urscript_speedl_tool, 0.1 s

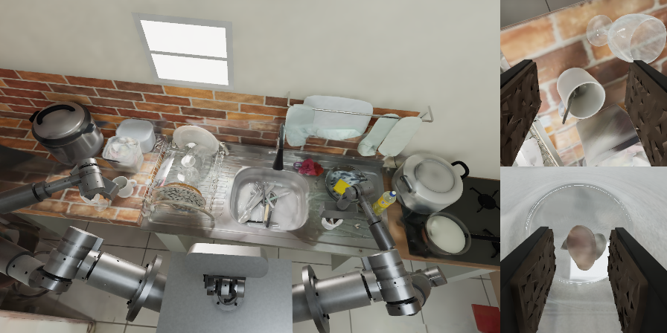R 422 1295 479, 1 100 -1, 100 -1 -7, 27. L -556 1012 481, -31 94 14, -86 -34 37, 43. Camera 1328, 2 86 51, 100 -3 0

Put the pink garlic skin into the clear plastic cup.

speedl(in_tool([0.002, -0.008, -0.001, 0.00, 0.00, 0.00]), a=5) # right
rq_move(142) # right
speedl(in_tool([0.000, 0.000, 0.000, 0.00, 0.00, 0.00]), a=5) # left
rq_move(111) # left
